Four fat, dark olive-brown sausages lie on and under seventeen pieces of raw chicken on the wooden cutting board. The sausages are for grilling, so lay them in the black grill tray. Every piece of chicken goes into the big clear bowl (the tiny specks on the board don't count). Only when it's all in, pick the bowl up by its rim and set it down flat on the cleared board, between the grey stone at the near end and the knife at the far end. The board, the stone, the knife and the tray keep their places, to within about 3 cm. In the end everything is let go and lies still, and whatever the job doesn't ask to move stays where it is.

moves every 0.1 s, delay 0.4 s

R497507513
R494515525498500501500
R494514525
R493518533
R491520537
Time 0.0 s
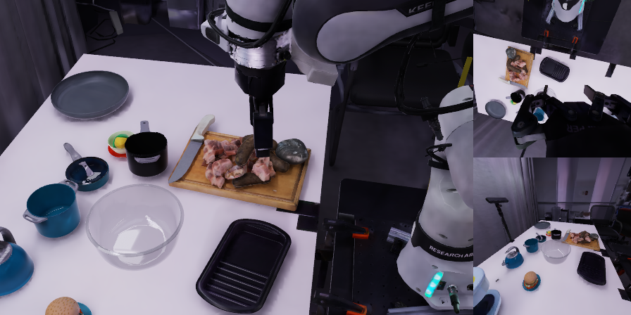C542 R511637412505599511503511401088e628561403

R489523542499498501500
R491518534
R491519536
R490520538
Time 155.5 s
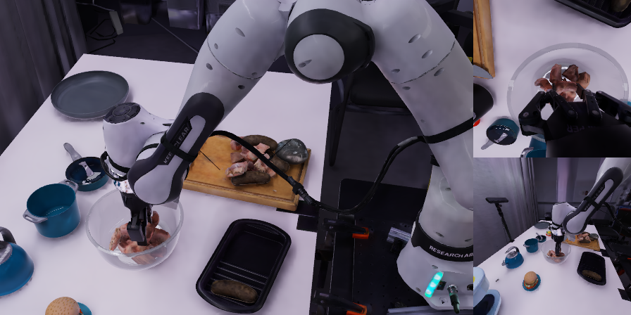C542 R448733443501600500493500400060e534591425

R502503500
R502502500
R502502500
R502502499
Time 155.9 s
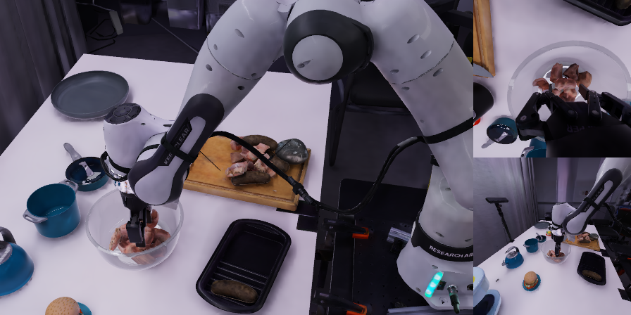C542 R447734444500600500493500400069e534592426

R502502499
R502487499
R502472499
R505452503500500499481
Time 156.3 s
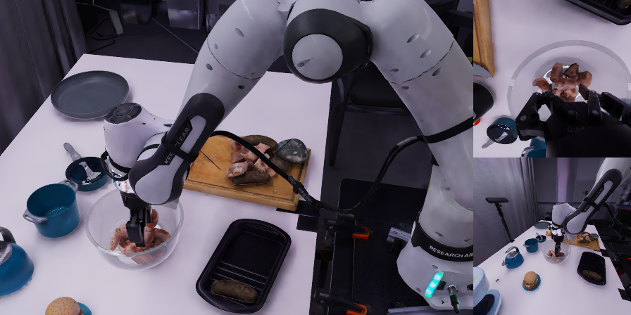C542 R447734444499600500493500400069e535591426

R509432505500500499481
R521425516500500498484
R533425524500499498494
R543442530
R548459532499498498500
R548473529498497498500
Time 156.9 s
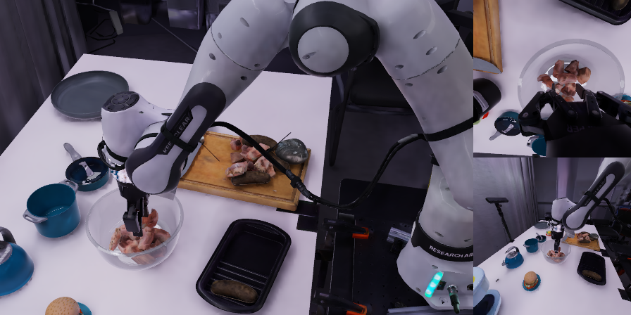C542 R445723447498600501491501400050e539587427

R547481528498497498500
R544484527498497498500
R541484526498497499500
R540484526
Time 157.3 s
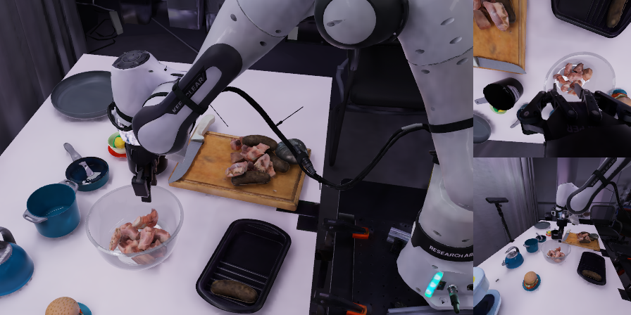C542 R454711459499600502490501401050e547578429

R539483526
R537483526
R537483526
R536484526
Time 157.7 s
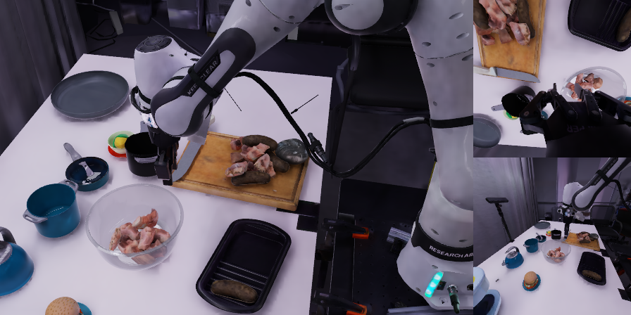C542 R464710471501600502490502400050e552575432

R535484526
R535485526498499502500
R534485526
R533485526
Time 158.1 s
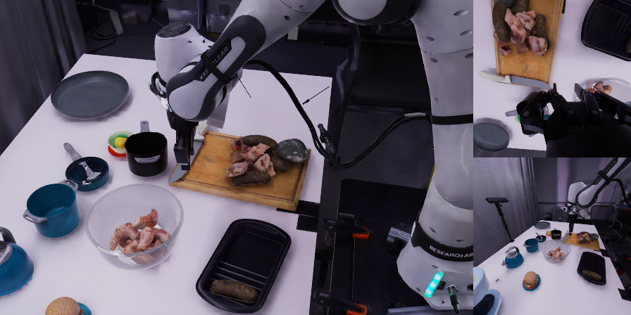C542 R474709483502600501491502400050e556574435

R533484526498498502500
R532484526499498502500
R531485523498498502500
R523486513498498502500
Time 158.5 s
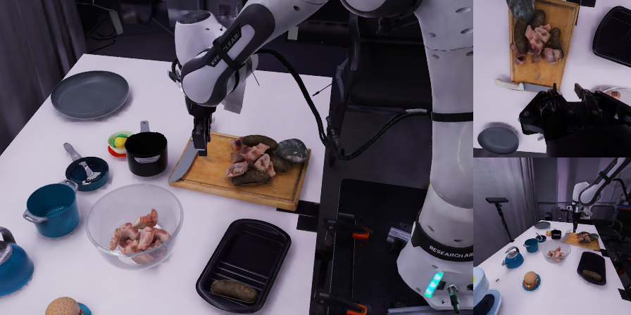C542 R483708494502600501490501401050e559572438

R520486509498498502500
R516486505498498502500
R515486504498498502500
R514486503498498502500
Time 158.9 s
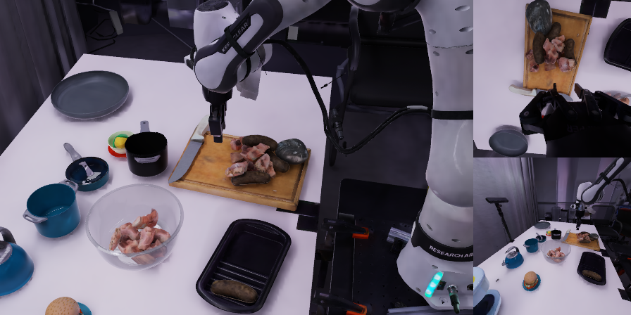C542 R492707505502600502489502401050e562572440

R512486502498498502500
R510486500498498502500
R508486498498498502500
R508487498497498502500
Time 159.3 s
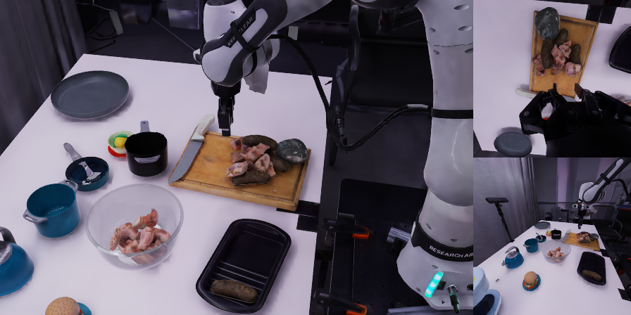C542 R496707510502600502489502401050e563572442

R507487498497498502500
R507487498497498502500
R505487496498498502500
R503487494498498502500
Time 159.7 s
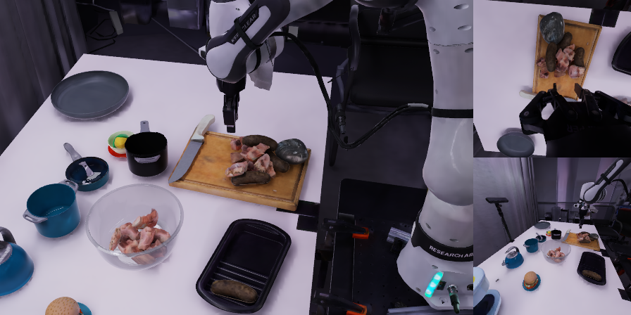C542 R498707513502600502490502401050e564572443

R501487492498498502500
R501487492498498502500
R501487492498498502500
R501487492498498502500
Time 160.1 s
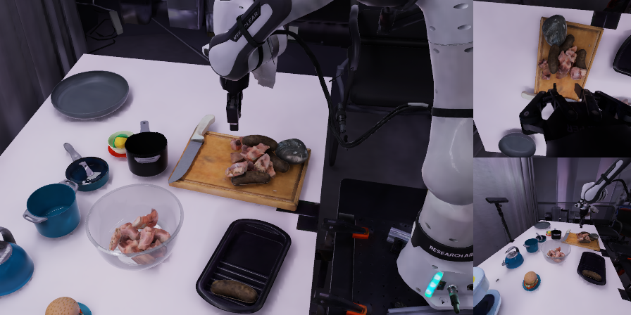C542 R500707514502600502489502401050e564572443

R501488492498498502500
R503491492
R504495493
R503499495
R501501497
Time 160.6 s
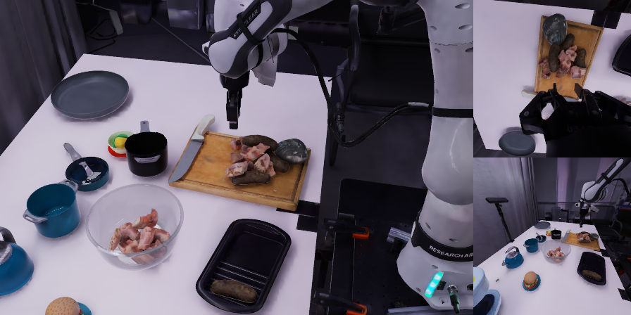C542 R499705514500600501491501400050e565571442

R500502499
R499502501
R499502502
R499501502
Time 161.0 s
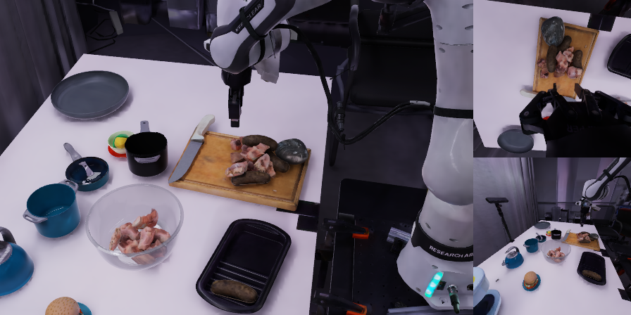C542 R500703512499600500492500400050e566570441

R499501502
R498501502
R498501502
R498501502
R498501502
R498501502
R498501502
R498501502
R498502502
R499502501
R499502501
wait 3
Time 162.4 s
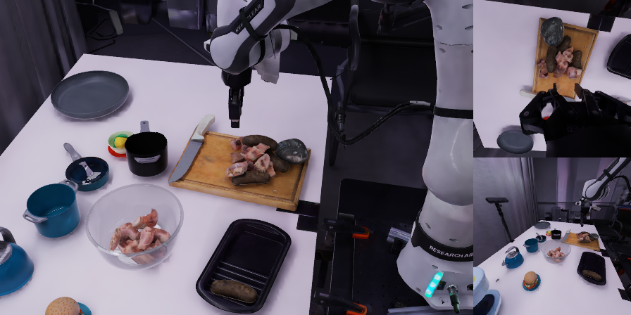C542 R500703512500600500492500400050e566570441

hold
hold
R511504508500501500494
R521509517500502500494
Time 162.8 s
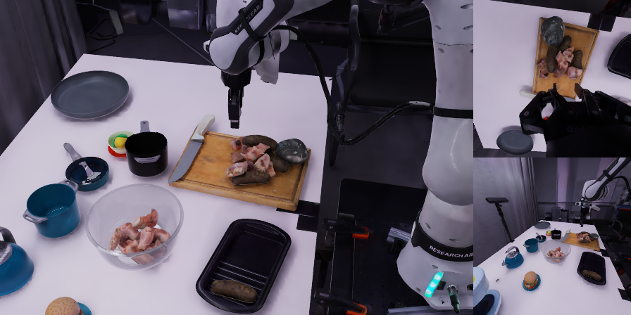C542 R500704512500600500492500400050e566570441

R530517525
R534524528500503500500
R528533525
R521540519501502500500
R511546512
R504549507
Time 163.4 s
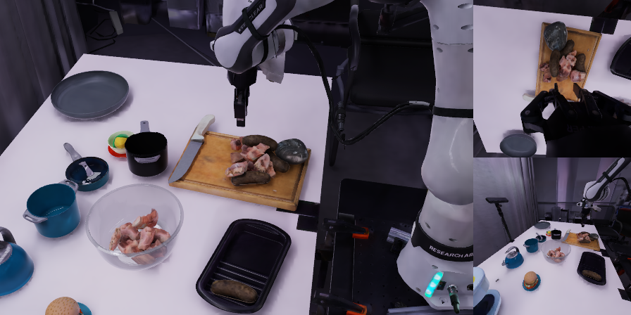C542 R507707517501600499488499401044e566571444

R499544504
R497538504
R496526504
R495517503
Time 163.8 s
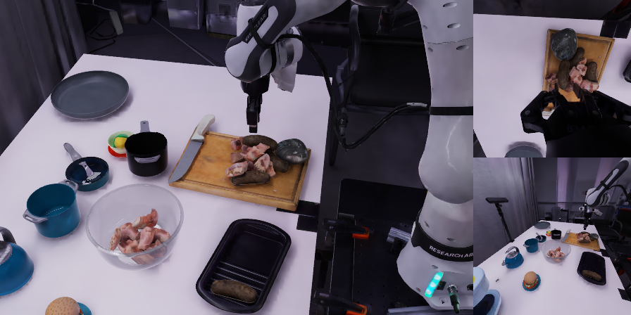C542 R513719521502600499485499401044e563576449

R496509502
R497506501
R497505500
R498504500
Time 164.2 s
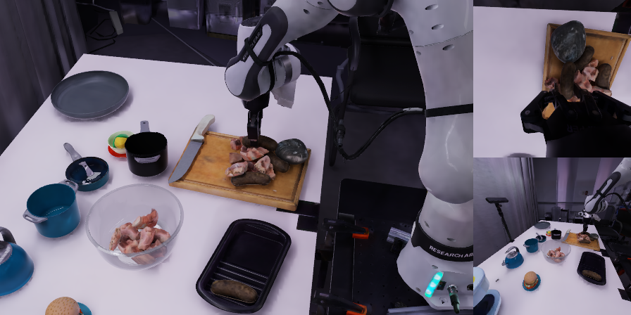C542 R513728522502600500485500401044e560581453

R498504500500499502460
R498504500500499502460
R498504500500499502460
R499502501501499501468
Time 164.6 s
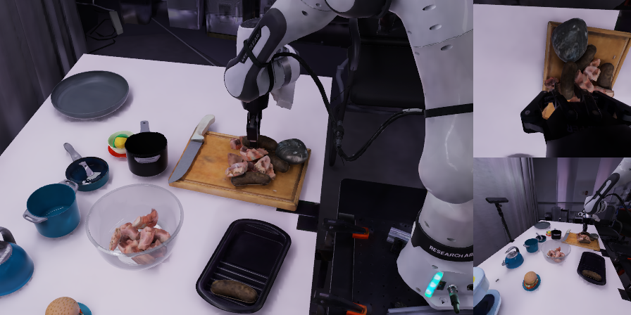C542 R513728522502600500485500401044e559582454

R500502501501500501470
R500501500501500501470
R500501499500500500470
hold
